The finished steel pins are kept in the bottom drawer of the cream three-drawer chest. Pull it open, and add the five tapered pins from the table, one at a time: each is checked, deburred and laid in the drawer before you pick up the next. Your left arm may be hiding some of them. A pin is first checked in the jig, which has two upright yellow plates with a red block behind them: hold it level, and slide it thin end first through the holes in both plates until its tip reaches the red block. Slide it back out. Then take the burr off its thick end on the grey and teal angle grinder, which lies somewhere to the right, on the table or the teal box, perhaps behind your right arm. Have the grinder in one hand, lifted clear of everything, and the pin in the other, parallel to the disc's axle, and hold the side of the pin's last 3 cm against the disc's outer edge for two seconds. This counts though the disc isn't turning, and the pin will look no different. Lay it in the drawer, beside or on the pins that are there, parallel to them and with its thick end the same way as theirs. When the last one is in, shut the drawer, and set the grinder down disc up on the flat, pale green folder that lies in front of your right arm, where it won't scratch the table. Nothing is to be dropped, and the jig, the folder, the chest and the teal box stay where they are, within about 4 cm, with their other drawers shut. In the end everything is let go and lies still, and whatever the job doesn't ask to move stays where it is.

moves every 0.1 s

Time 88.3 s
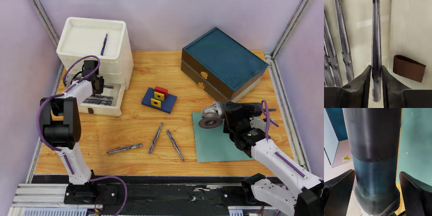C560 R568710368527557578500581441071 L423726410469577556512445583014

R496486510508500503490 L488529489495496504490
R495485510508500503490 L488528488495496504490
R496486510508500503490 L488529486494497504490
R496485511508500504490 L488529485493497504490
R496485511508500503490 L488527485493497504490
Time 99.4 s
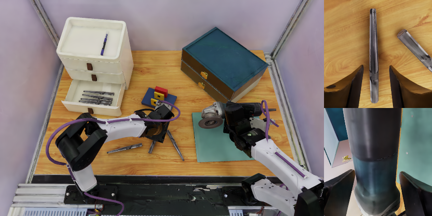C560 R568710368527557578500581441071 L492739352515590540594500466037

R496485510508500504490 L492510491497500502500
R496485511508500503490 L491510490497499502500
R496485511508500503490 L492509491497499502500
R495485510508500504490 L496506494
R495485510508500504490 L500502497
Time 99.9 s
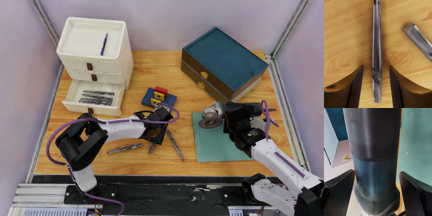C560 R568710368527557578500581441071 L490741350513591539594501466037

R495485510508500504490 L500501498
R495485510508500503490 L500501498499500500463
R496485511508500503490 L500501498499500500463
R496485511508500504490 L500501498499500500476
R496486510508500503490 L499501498499500500487
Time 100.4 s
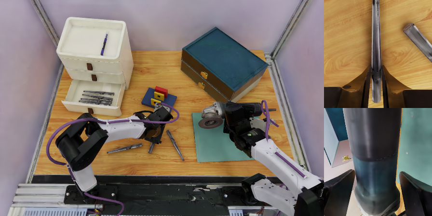C560 R568710368527557578500581441071 L491742350513591538594501466014

R495485510508500503490 L499501498499500500487
R495485510508500503490 L500501498499500500487
R496485511508500504490 L499490499
R496486511508500504490 L499478500
R496485510508500503490 L489471510500500500490
R495485510508500503490 L481465519501501499490
R495486510508500503490 L482462527503501497490
R496486511508500503490 L481462536506502496490
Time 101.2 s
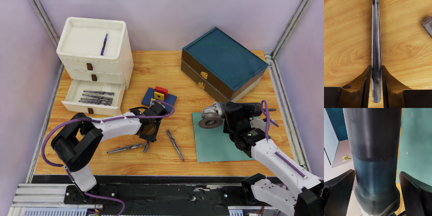C560 R568710368527557578500581441071 L485740350510594534594502467014

R496486511508500503490 L484465537506504496490
R496485511508500504490 L486469535506506496490
R496485510508500504490 L490470530506506496490
R495485510508500503490 L498472529507505496490
R495485510508500503490 L506473528507505496490
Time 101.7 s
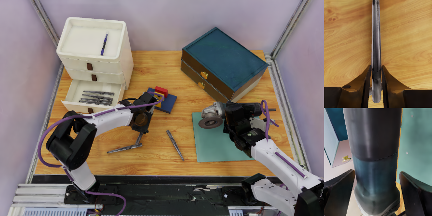C560 R568710368527557578500581441071 L477736359510594534594502466014

R495486510508500503490 L509474524507504496490
R496485511508500504490 L510476524506503496490
R496485511508500504490 L508482522505502497490
R496485510508500503490 L507485522504502498490
R495485510508500503490 L507485522504502498490
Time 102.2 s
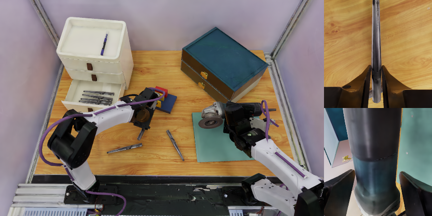C560 R568710368527557578500581441071 L479734363513593535593501464014

R495485510508500504490 L507485523505501498490
R496485511508500504490 L507484523505501498490
R496486511508500504490 L506484521505501498490
R495485510508500503490 L505484519505501497490
R495486510508500503490 L503484516505501497490
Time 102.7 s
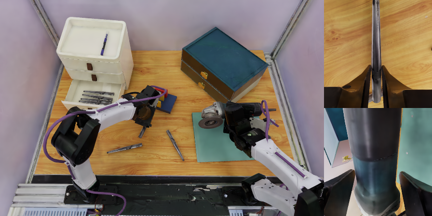C560 R568710368527557578500581441071 L480734365513593535593501463014

R495486510508500503490 L503484515505501498490
R496485510508500504490 L503484515505501498490
R496485511508500504490 L503484515505501498490
R496485511508500503490 L503485514504501498490
R495486510508500503490 L502489510503500498490
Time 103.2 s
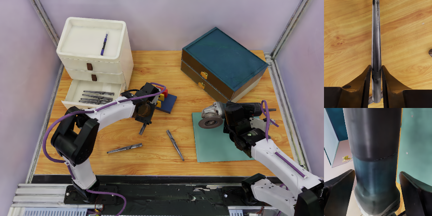C560 R568710368527557578500581441071 L481731368515591538593501463014

R495485510508500503490 L501493504
R496485510508500504490 L500497500
R496486510508500504490 L500498499
R496486510508500503490 L500498499
R495485510508500503490 L501498500
R495486510508500503490
R496485511508500504490
R496485511508500504490
R496486510508500504490
R495485510508500503490
R495486510508500503490
R496485510508500504490
R496485511508500504490
R496485511508500504490
R495485510508500503490
R495486510508500503490
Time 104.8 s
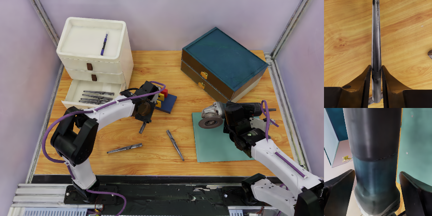C560 R568710368527557578500581441071 L481730369515591538593501463014

R495486510508500503490
R496486510508500503490
R496486510508500503490
R496486510508500503490 L501500501
R496485511508500503490 L503500503500501500490
R496486510508500503490 L504500505
R496486510508500503490 L505500508
R496486510508500504490 L504503508
R496486510508500504490 L503507507
